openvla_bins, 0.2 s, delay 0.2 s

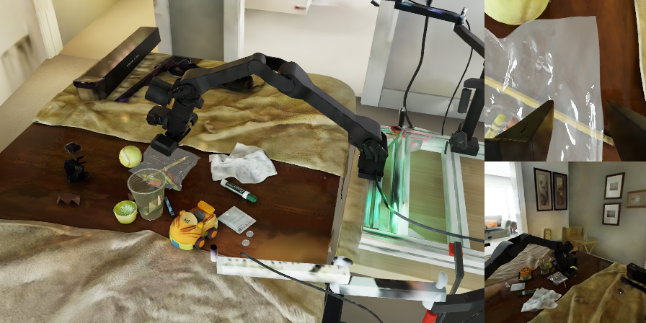R -210 -39 1418, -33 66 67, 34 -58 74, 38. Camera 900, 0 -79 -62

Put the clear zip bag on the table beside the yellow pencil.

138 107 107 128 128 128 254
